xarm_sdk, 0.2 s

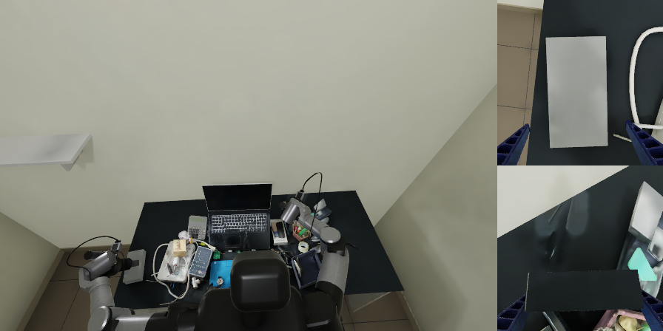R 611 -321 137, 57 -33 -75, -52 -86 -1, 103. L 334 652 112, 37 6 -93, 15 -99 0, 103. Camera -97 1 1313, 68 -2 -73, -5 -100 -2
right.set_servo_cartesian([611.2, -320.6, 137.0, -179.5, -41.1, -31.4])
right.set_gripper_position(846)
left.set_servo_cartesian([334.0, 651.9, 112.0, -179.8, -21.8, 8.6])
left.set_gripper_position(843)

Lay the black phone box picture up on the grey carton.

right.set_servo_cartesian([611.6, -321.2, 133.3, -179.5, -40.8, -31.6])
right.set_gripper_position(849)
left.set_servo_cartesian([334.9, 651.1, 120.1, -179.7, -22.1, 8.6])
left.set_gripper_position(847)
